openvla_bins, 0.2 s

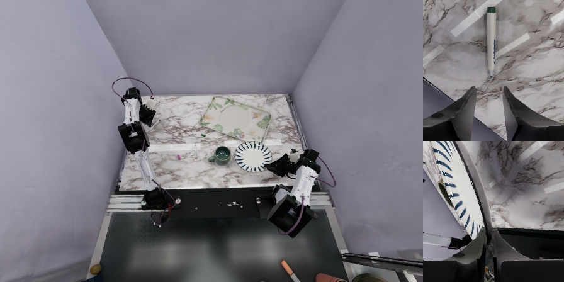R 299 132 895, -50 -14 85, 49 77 41, 7. L -407 -115 1085, 14 27 95, 85 46 -25, 37. Camera 959, 0 -49 -87

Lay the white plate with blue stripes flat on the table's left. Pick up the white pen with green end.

128 128 128 128 128 128 0 129 128 129 129 128 128 111
